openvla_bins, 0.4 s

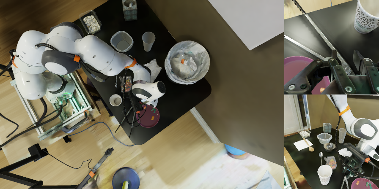R -66 74 999, -50 33 80, -32 -93 19, 36. Camera 1104, 2 -12 -99

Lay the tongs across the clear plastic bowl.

117 162 121 170 176 36 101
